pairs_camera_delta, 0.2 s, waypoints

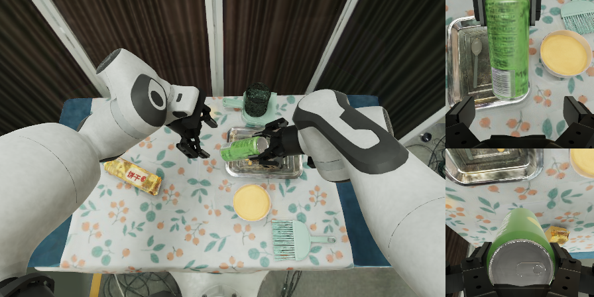R 91 -4 778, -70 13 70, -20 90 -38, 54. L -34 -22 769, 56 44 70, -22 89 -39, 85. Camera 911, -1 -39 -92

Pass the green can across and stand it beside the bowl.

R: position x=+79 y=+9 z=-4 rotation rx=-6.6 ry=+26.0 rz=-10.5 grip=-40 | L: position x=-82 y=-12 z=-28 rotation rx=+4.0 ry=-15.0 rz=+6.2 grip=+1
